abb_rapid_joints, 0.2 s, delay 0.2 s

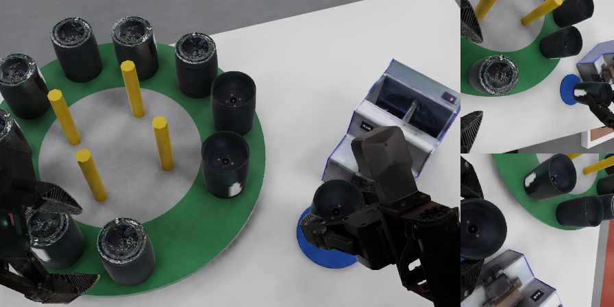R joints -7 -44 14 -129 -85 62 -50, 430 -184 106, 61 16 -77, 27 -96 1, 69. L joints -37 61 -43 -119 27 43 -51, 416 136 140, 11 -63 -77, -99 -17 0, 87. Camera 122 13 838, 49 -9 -87, -17 -98 0
T_ROB_R: MoveAbsJ [-7.1,-43.7,14.4,-129.0,-84.9,62.5,-49.9], vmax, fine, tool0;
T_ROB_R: g_MoveTo 69.1;
T_ROB_L: MoveAbsJ [-36.8,61.0,-43.1,-119.4,26.8,43.3,-51.5], vmax, fine, tool0;
T_ROB_L: g_MoveTo 86.6;

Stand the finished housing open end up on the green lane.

T_ROB_R: MoveAbsJ [-15.1,-33.9,21.6,-125.1,-87.7,64.9,-60.9], vmax, fine, tool0;
T_ROB_R: g_MoveTo 46.2;
